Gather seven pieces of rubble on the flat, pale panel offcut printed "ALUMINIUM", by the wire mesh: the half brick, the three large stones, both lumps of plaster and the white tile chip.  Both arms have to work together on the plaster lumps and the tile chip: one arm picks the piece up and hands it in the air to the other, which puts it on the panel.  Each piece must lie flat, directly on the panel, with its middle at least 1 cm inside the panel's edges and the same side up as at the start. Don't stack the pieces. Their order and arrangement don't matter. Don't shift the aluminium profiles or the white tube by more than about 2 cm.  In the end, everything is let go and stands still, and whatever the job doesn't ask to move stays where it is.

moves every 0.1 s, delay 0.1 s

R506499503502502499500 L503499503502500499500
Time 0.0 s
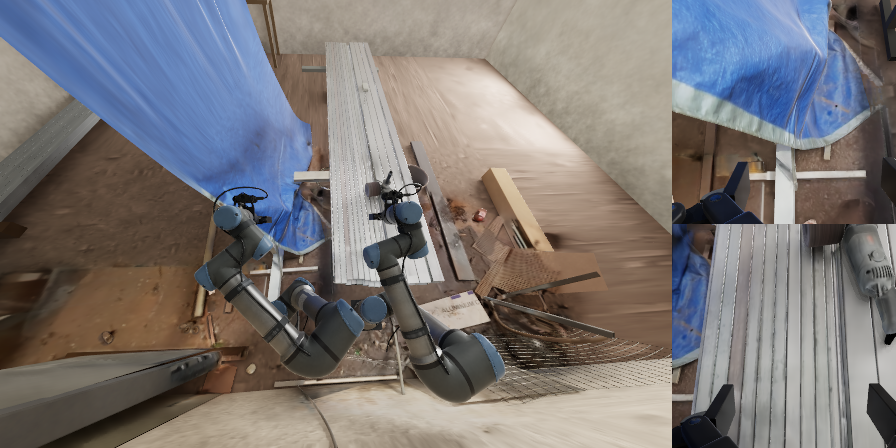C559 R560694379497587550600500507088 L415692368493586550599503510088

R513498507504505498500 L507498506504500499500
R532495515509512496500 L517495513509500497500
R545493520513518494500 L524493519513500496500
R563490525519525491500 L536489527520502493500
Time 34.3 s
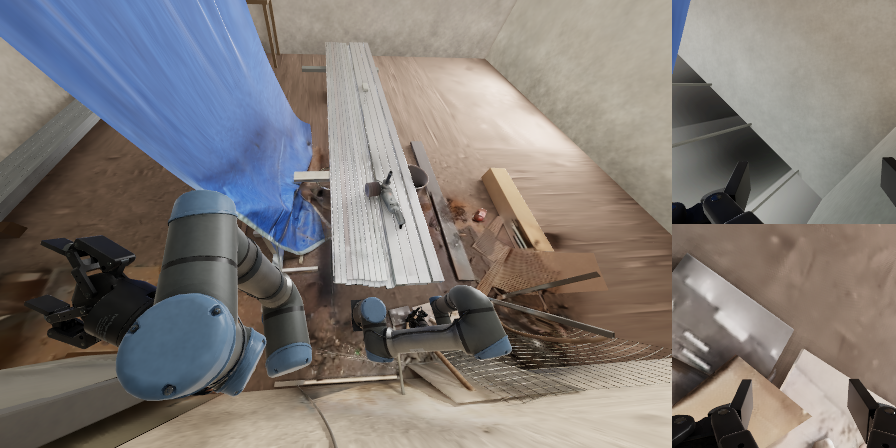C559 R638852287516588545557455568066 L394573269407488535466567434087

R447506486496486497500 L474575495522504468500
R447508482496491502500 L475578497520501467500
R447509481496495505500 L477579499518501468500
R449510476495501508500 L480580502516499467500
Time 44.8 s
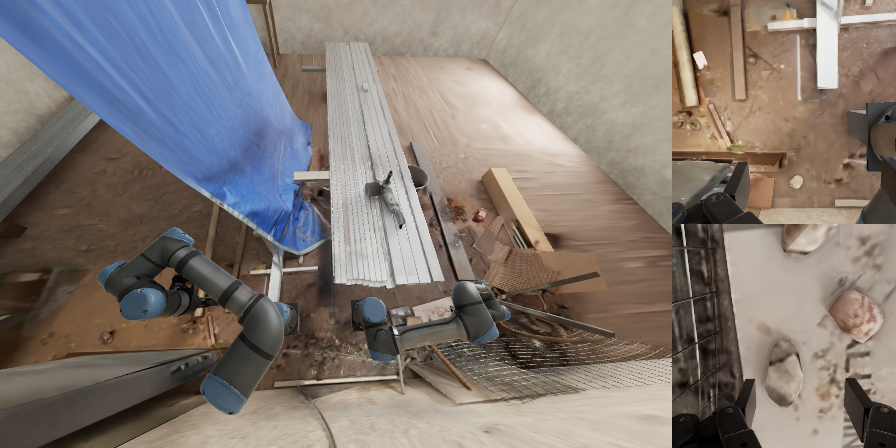C559 R709856281508599508475494597062 L379710282496598518600503507087

R425471508510473506514
R421476508511476505513
R421479507512479504500
R420483507512483504500
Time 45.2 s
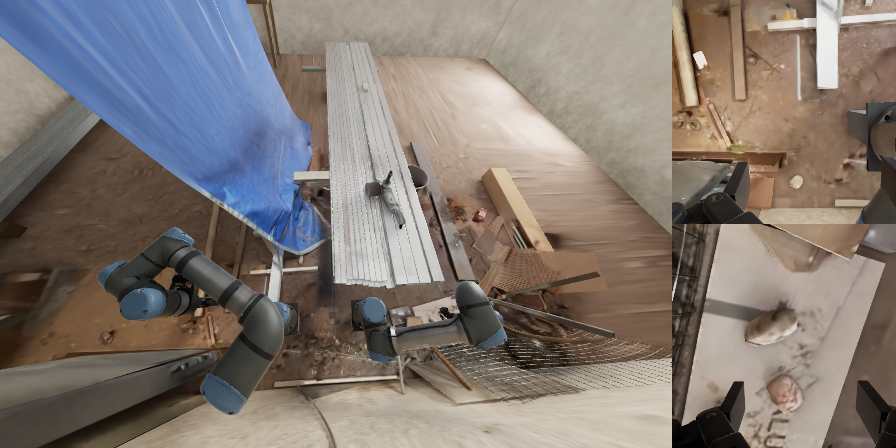C559 R681847284496598522448479583076 L379710282496598518600503507087

R420485506512486504500
R419489506511491505500
R418492505510494505500
R418497503509501507500
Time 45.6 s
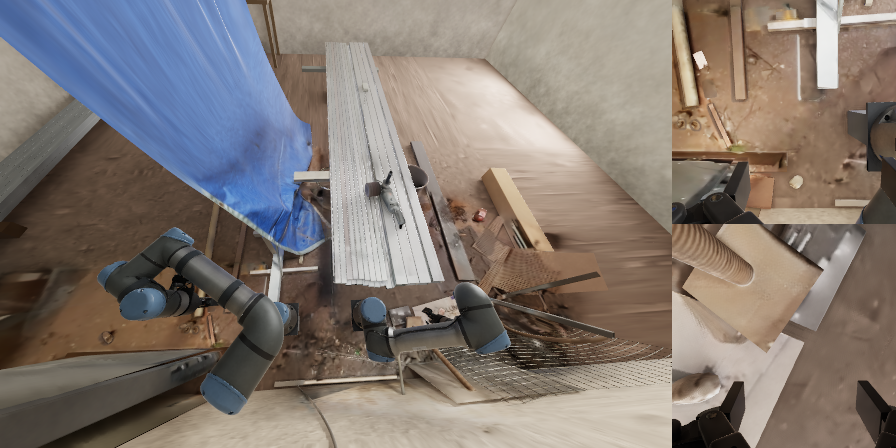C559 R651843287486593534439465571076 L379710282496598518600503507087

R418500501508507508500
R420507496505519512500
R422512493502526513500
R432518488498533515500
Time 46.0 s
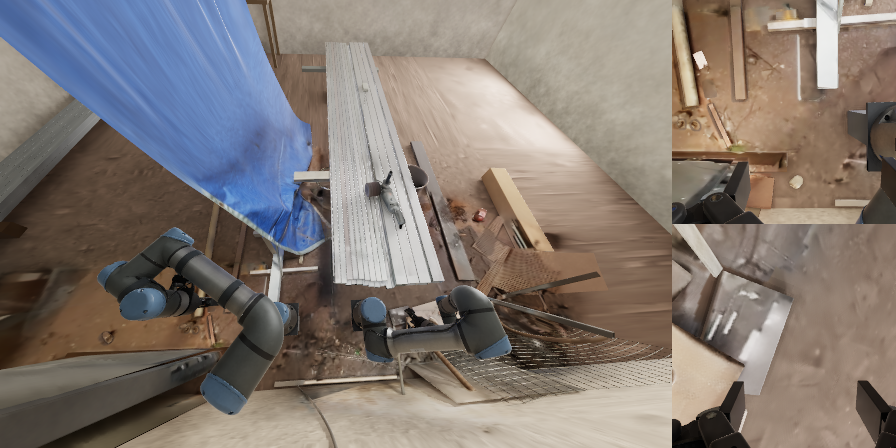C559 R622845286482588544458453578076 L379710282496598518600503507087

R440521486496536514500
R453524481494538512500
R459525478493539510500
R470530470492537505500
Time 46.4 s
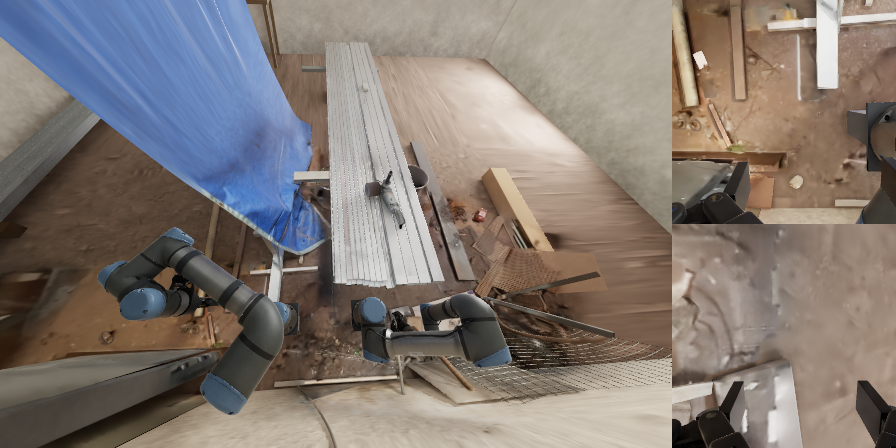C559 R603853279489589545505455589076 L379710282496598518600503507087

R476534465491535500500
R490540457488521487500
R499542452484510478500
R508535457482495473500
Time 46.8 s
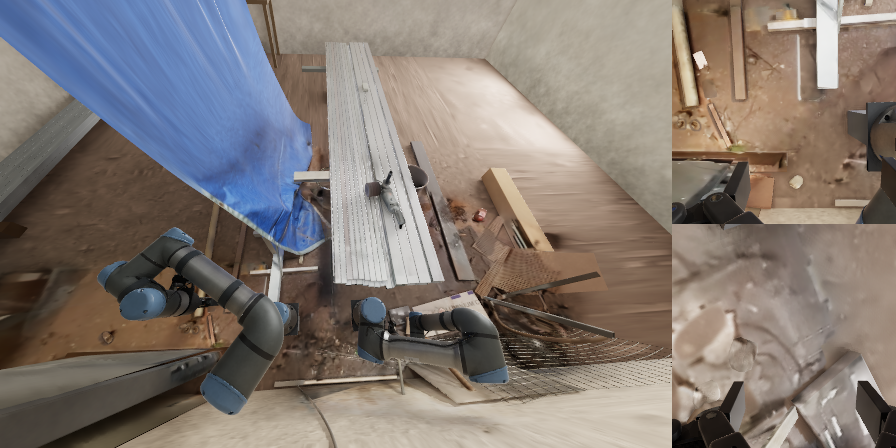C559 R598865267509593535530464588076 L379710282496598518600503507087

R509525465482489474500
R511514476482483477500
R511509480482483479500
R511505486483484482500
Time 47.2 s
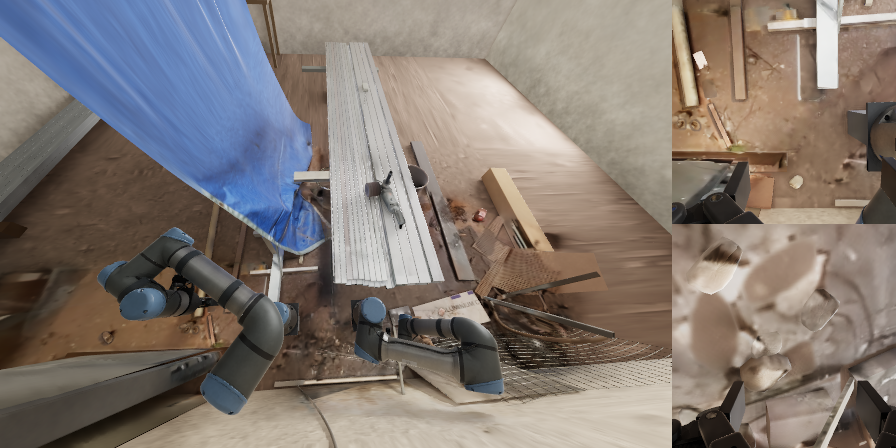C559 R602874254536592517507479598076 L379710282496598518600503507087

R511504488485484484500
R508502493489488489500
R506502495492491492500
R502501499496496496500
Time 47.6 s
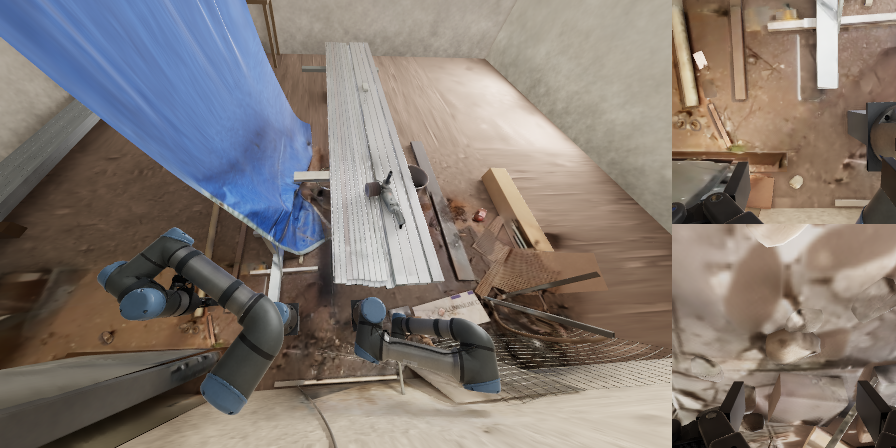C559 R606875250552585509486498599076 L379710282496598518600503507087

hold
hold
hold
hold
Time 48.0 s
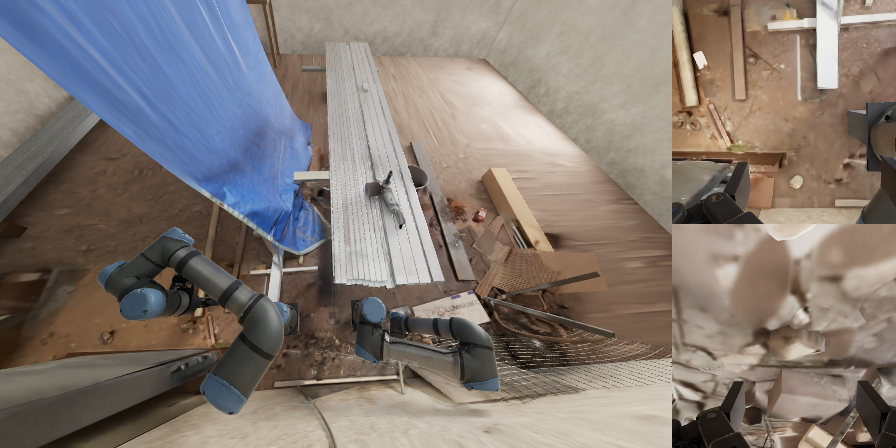C559 R606876250553584508484500599076 L379710282496598518600503507087

R499505500500501501500
R500509500
R503519500500502500500
R505525500
R507525501
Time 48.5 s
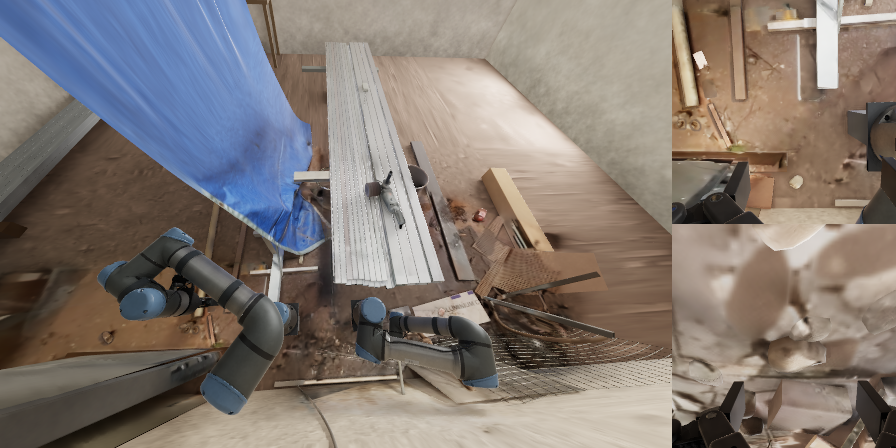C559 R607881250553585507486500599076 L379710282496598518600503507087

R509519501
R508512501
R506509500
R503504500500501500460
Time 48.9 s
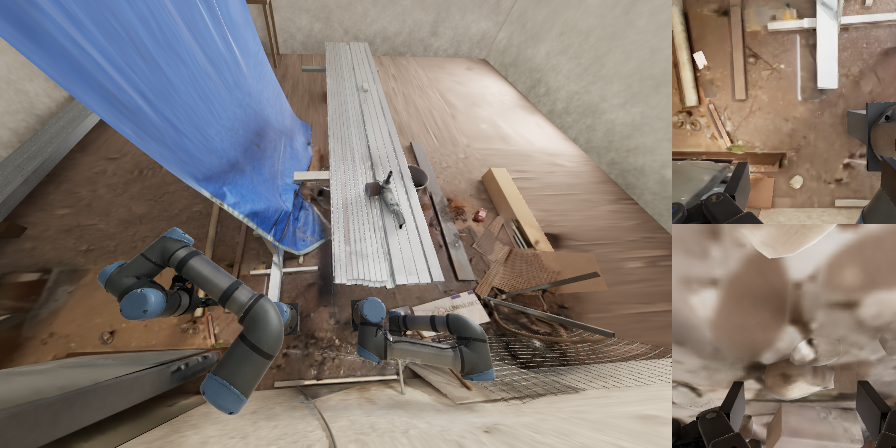C559 R609886251553585507486500599076 L379710282496598518600503507087

R502501500500501500460
R501499500500501500460
R500498500500500500460
R500498500500500500460
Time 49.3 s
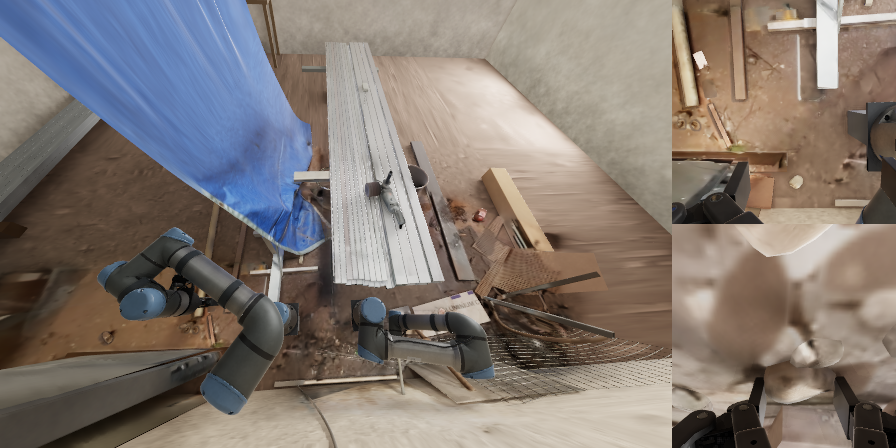C559 R609887251553585507487500599048 L379710282496598518600503507087

R501498500500500500460
R498493500500500500460
R495488499
R488478498
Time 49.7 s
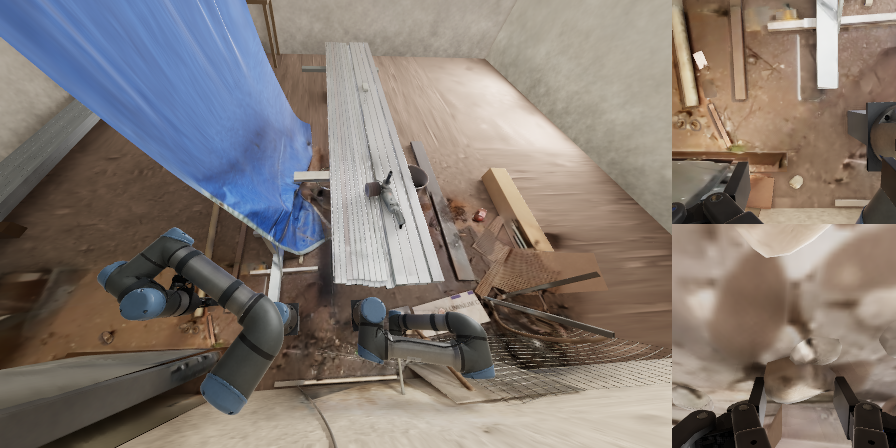C559 R608885250552585507487500599048 L379710282496598518600503507087

R485472497
R486473498
R490479498
R495490499
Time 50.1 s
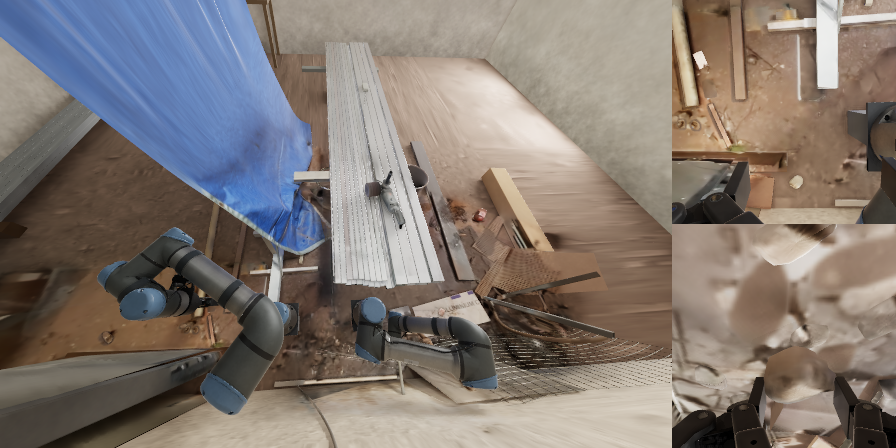C559 R603876250552585507487500599048 L379710282496598518600503507087

R498495499
hold
hold
R499500502501500502490
R497501504502500504490
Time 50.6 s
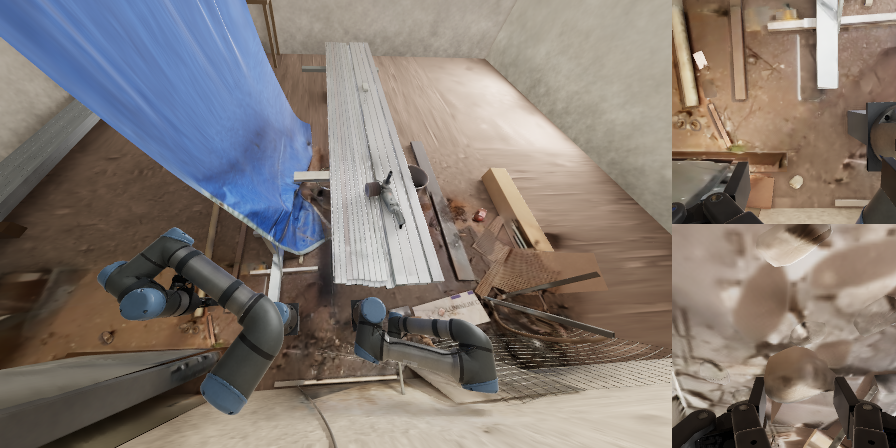C559 R602875250552585507487500599048 L379710282496598518600503507087

R492501509505499510490
R488500512507499515490
R481496515509497521490
R477494517509497524490
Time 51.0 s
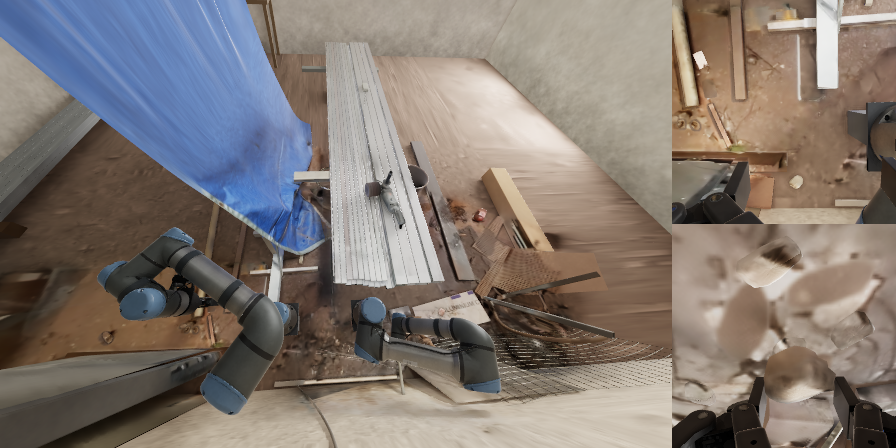C559 R597875254536592515487489599048 L379710282496598518600503507087

R473485520510492526490
R470478523510490527490
R477465529512482524490
R484458535513479520490
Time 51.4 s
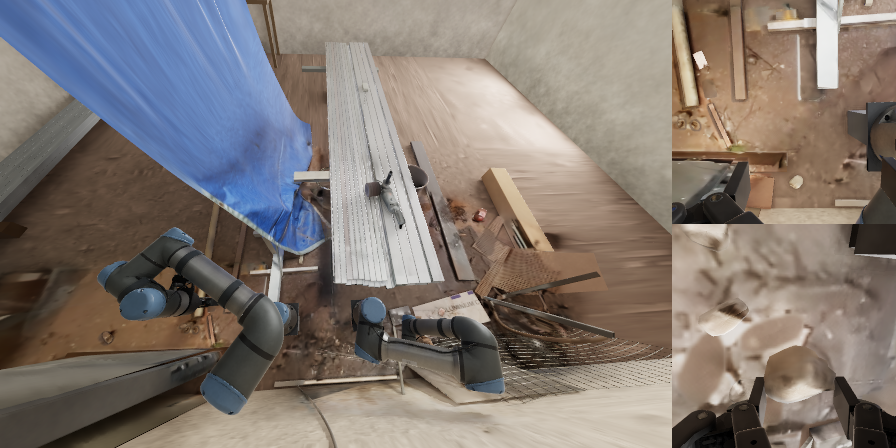C559 R586868262500596529482471594048 L379710282496598518600503507087

R513456540514476510490
R534460542514477503490
R559468540512481496490
R566473538509485494490
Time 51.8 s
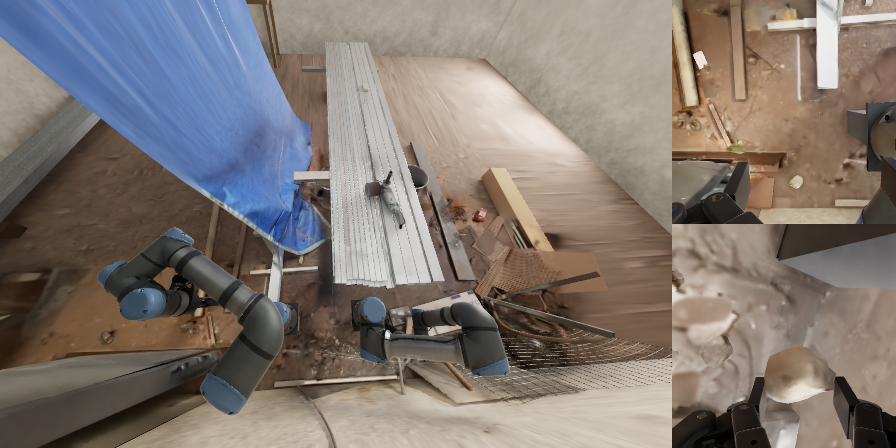C559 R595853277482589542459454579048 L379710282496598518600503507087

R575480533507491492490
R576482531506494492490
R578485526505497491490
R579486525504497491490
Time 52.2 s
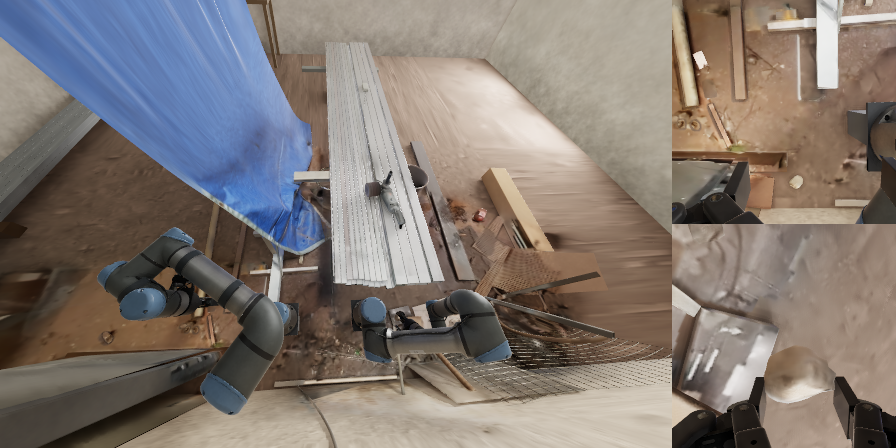C559 R619847287485587547448453571048 L379710282496598518600503507087

R581488522503498490490
R581489521502499490490
R581492519501499489490
R582493519500498488490
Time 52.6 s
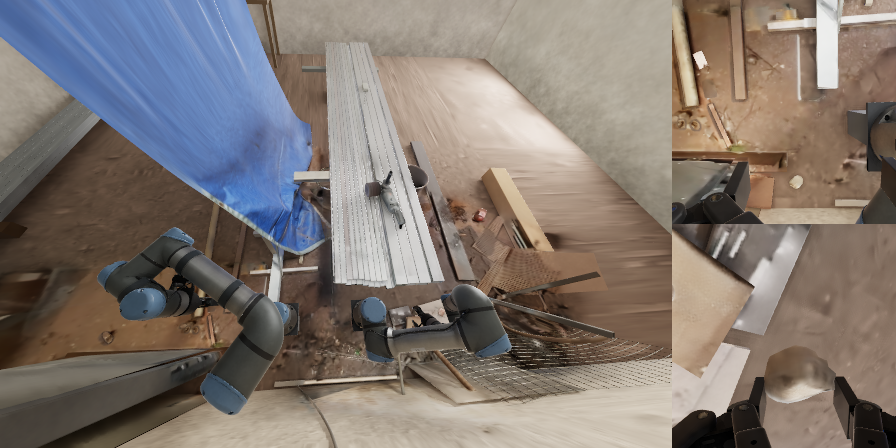C559 R648843295495586550441457568048 L379710282496598518600503507087

R581497518499497487490
R580498517498497487490
R581502517496497486490
R581503517495497485490
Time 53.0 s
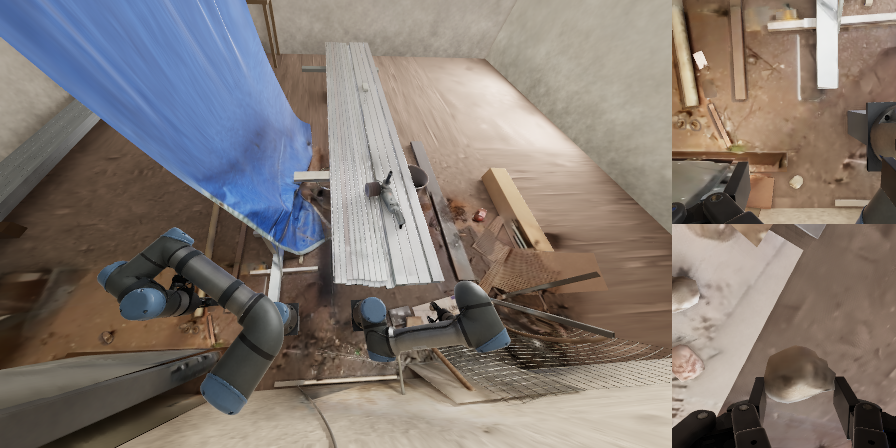C559 R678842301508587549433468567048 L379710282496598518600503507087

R581508518495497484490
R581511517495498484490
R578522517495498485490
R575530516495498486490
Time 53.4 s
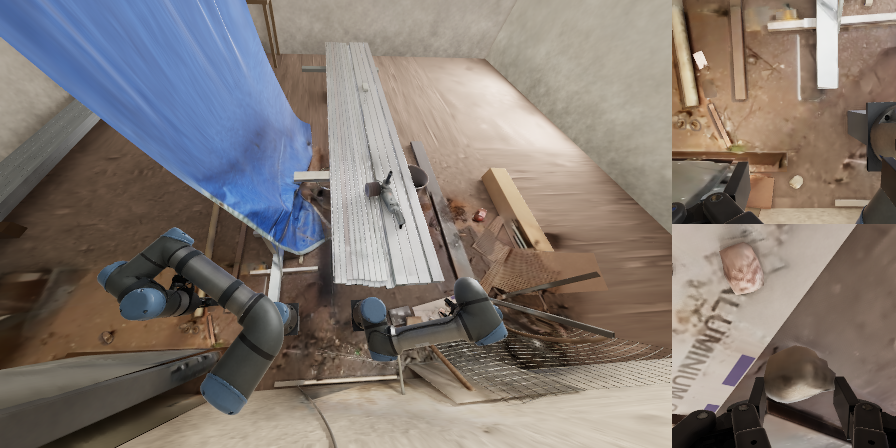C559 R711846308526587543426489566048 L379710282496598518600503507087

R558545513496498489490
R543554510498499492490
R520555505499500497490
R510550502
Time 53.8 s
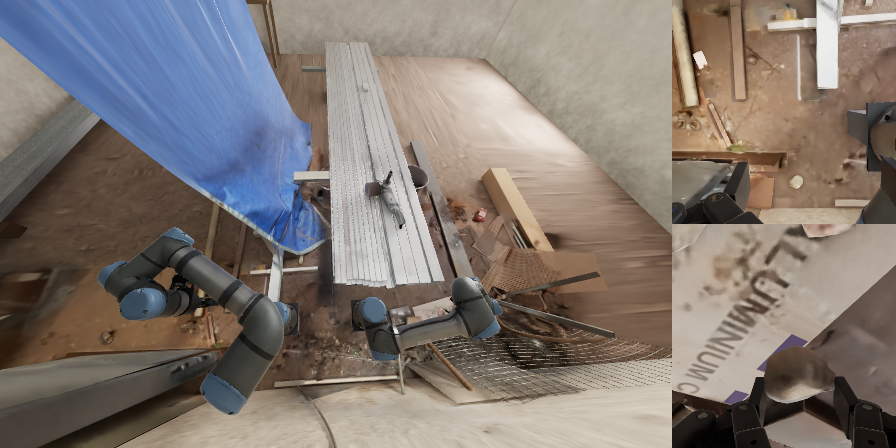C559 R729863312534585541424500565048 L379710282496598518600503507087

R500538500
R500531501
R500519501
R501514501
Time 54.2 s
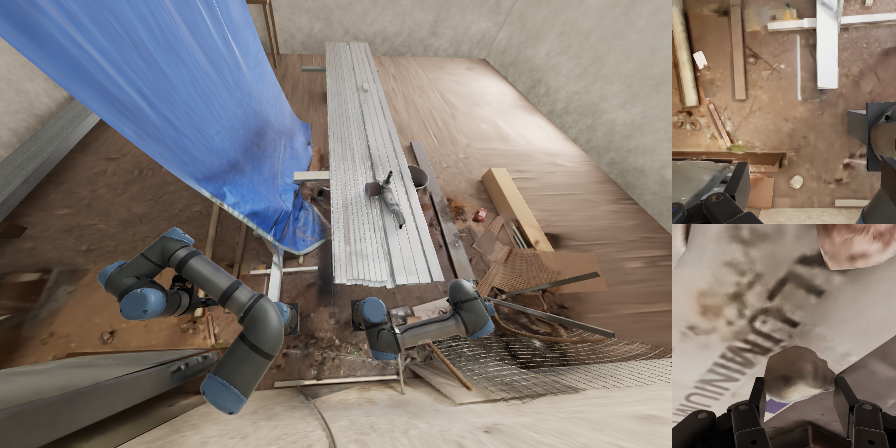C559 R728875312534585540424500565048 L379710282496598518600503507087

R501506500500500500522
R500504500500500500522
R500501500500500500522
R500501500500500500515
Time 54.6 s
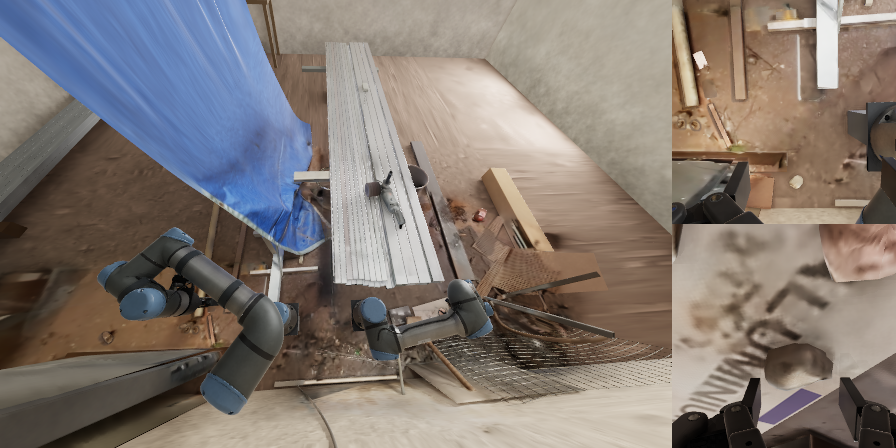C559 R729877312534585540424500565069 L379710282496598518600503507087

hold
hold
hold
R499493499 L495503499499499501500
R498486498 L490505498497498502500
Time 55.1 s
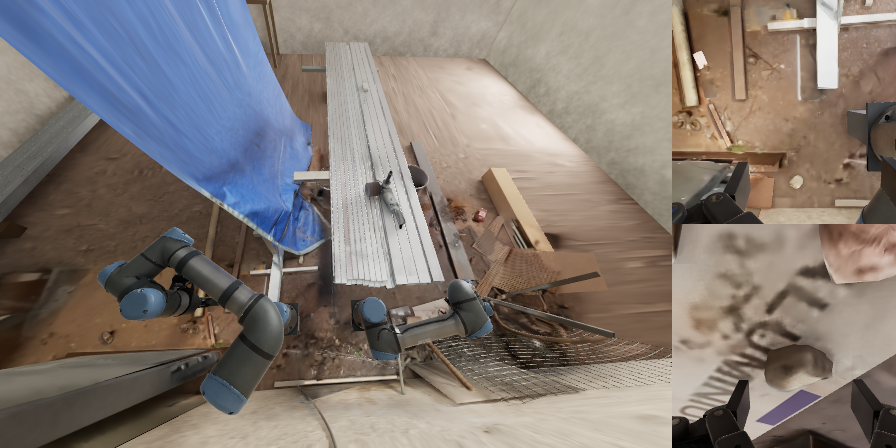C559 R728877312534585540424499565070 L379710282496598517600503507087

R496465494 L478513494494495505500
R495449492 L469519492493493507500
R487433485494500503500 L454527488490490511500
R481427480487501507500 L446531487488488513500
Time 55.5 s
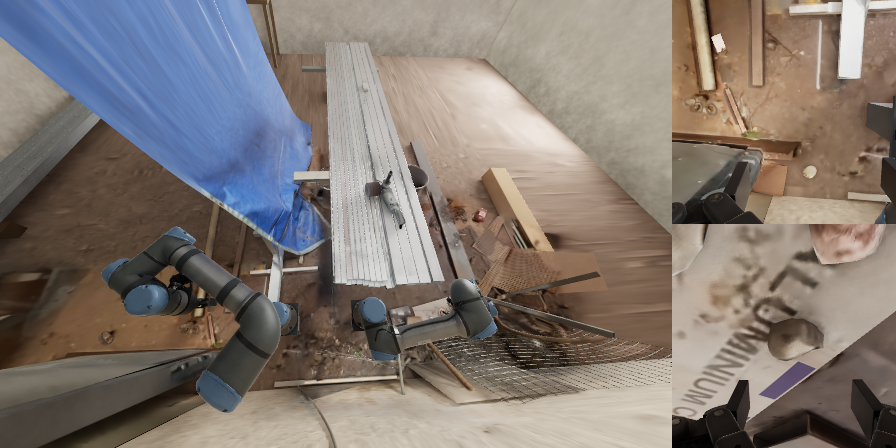C559 R726862309533586539424500565070 L368716279486599508598512515087

R475424473479500510500 L439533485487486516500
R472426471475499510500 L439534485488486517500
R470428469472496510517 L438533485489485519500
R469428469471495509517 L438533485489484520500
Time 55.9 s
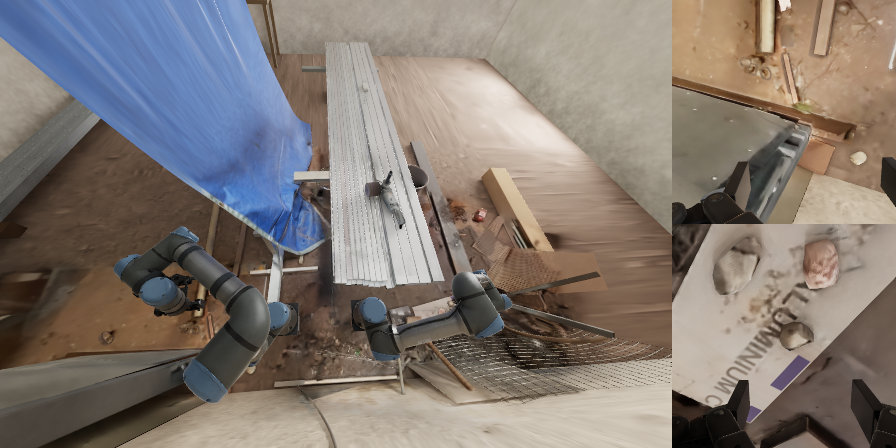C559 R715835299521597511423509563071 L345728273466593489589536528087

R468428468471493509516 L438532485490483522500
R468428467471492509500 L438532485491482524500
R468428466470489510500 L440531486493482527500
R469428466469488510500 L442530487494481528500
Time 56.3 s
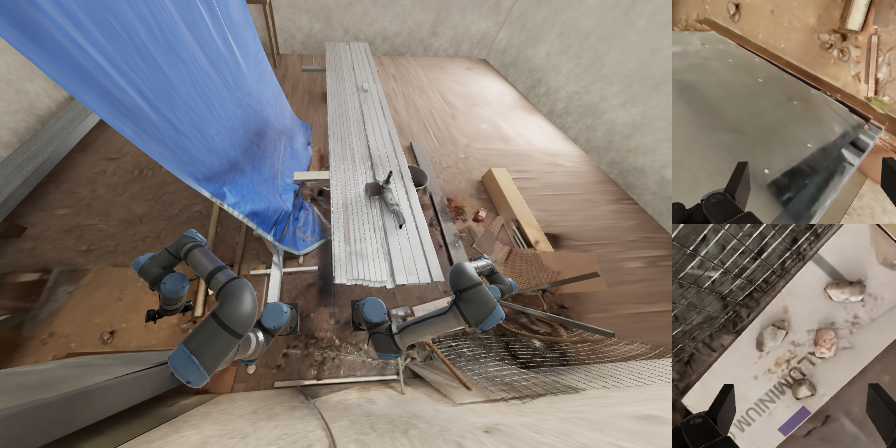C559 R705813288511597480417519552087 L325739268447580471569561539087

R470428466469486511500 L448527489497482529500
R472428467469485512500 L453525490499482530500
R475430468470484514500 L460522491502483531500
R478433470470483515500 L464521493503483531500
